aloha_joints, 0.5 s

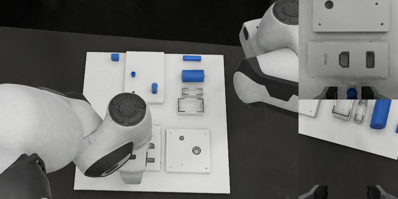R joints -35 37 35 -114 -33 141 -41, 600 -256 97, -1 0 -100, 96 28 0, 49. L joints -10 27 -12 -139 27 167 86, 424 35 38, 3 -1 -100, -100 -4 -3, 29. Camera 147 -15 1021, 38 2 -92, 5 -100 0
[-0.179, 0.477, -0.216, -2.435, 0.469, 2.917, 1.497, 0.37, -0.614, 0.648, 0.606, -1.993, -0.575, 2.461, -0.709, 0.63]

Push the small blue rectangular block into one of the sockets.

[-0.063, 0.331, -0.310, -2.591, 0.411, 2.887, 1.630, 0.38, -0.614, 0.648, 0.606, -1.993, -0.575, 2.461, -0.709, 0.65]
